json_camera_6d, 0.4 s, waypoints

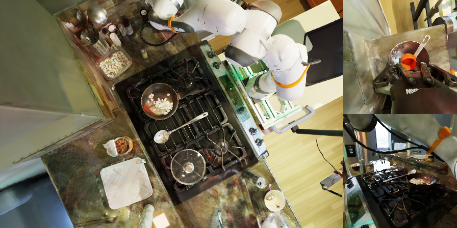R 5 -553 1058, 28 -1 96, 26 96 -6, 51. Camera 1058, 0 -6 -100
{"arm": {"position": [0.005, -0.553, 1.058], "rotation": [0.924, -0.267, -0.274, 0.259, 0.964, -0.064], "gripper": 0.051}}

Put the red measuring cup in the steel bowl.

{"arm": {"position": [0.003, -0.556, 1.037], "rotation": [0.922, -0.265, -0.281, 0.259, 0.964, -0.062], "gripper": 0.064}}
